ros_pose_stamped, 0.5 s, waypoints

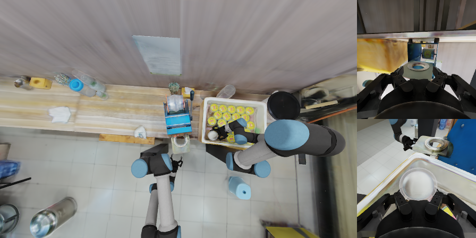R 217 -183 220, -32 56 -77, 87 50 0, 72. L 9 163 104, 97 -25 6, 25 97 0, 85. Camera 215 137 1280, 15 1 -99, 0 -100 -1
right_pose: {position: {x: 0.2172, y: -0.1833, z: 0.2200}, orientation: {x: -0.472, y: -0.812, z: -0.171, w: 0.297}}
right_gripper: {position: 0.0718}
left_pose: {position: {x: 0.0088, y: 0.1627, z: 0.1044}, orientation: {x: 0.087, y: 0.682, z: -0.094, w: 0.720}}
left_gripper: {position: 0.0848}

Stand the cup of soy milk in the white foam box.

right_pose: {position: {x: 0.2141, y: -0.1789, z: 0.1787}, orientation: {x: -0.473, y: -0.812, z: -0.171, w: 0.297}}
right_gripper: {position: 0.0716}
left_pose: {position: {x: 0.0086, y: 0.1626, z: 0.1043}, orientation: {x: 0.087, y: 0.682, z: -0.094, w: 0.720}}
left_gripper: {position: 0.0846}
